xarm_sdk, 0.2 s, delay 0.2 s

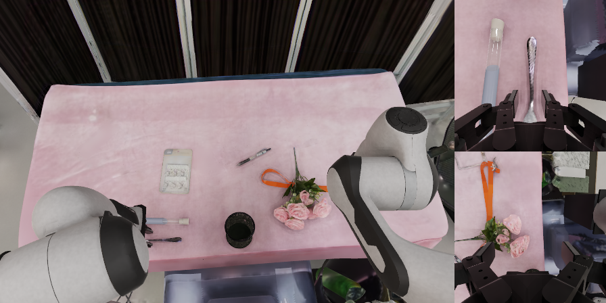R 327 -248 293, -3 1 -100, -100 0 3, 85. L 287 315 36, 2 -36 -93, -100 -6 0, 32. Camera -13 54 1158, 47 1 -88, 0 -100 -1
right.set_servo_cartesian([326.5, -247.5, 293.3, 178.3, 0.4, -90.1])
right.set_gripper_position(849)
left.set_servo_cartesian([286.6, 314.7, 35.6, 180.0, -20.9, -86.7])
left.set_gripper_position(321)

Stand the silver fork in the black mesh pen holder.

left.set_servo_cartesian([290.0, 313.7, 16.1, 179.8, -20.2, -87.1])
